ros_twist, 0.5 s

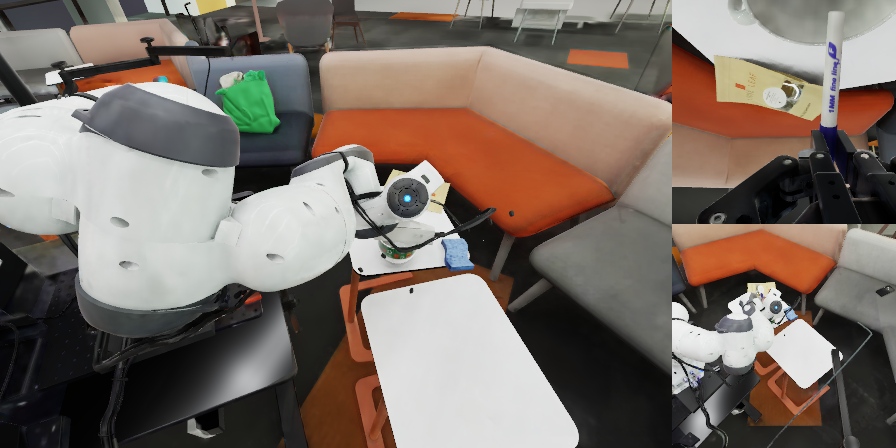R 584 32 188, 39 67 -64, -86 51 0, 13. Camera 220 -542 738, 20 69 -69, 94 -34 -6

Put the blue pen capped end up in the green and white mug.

twist: {linear: {x: -0.010, y: -0.020, z: -0.115}, angular: {x: -0.01, y: 0.00, z: 0.00}}
gripper: {position: 0.000}
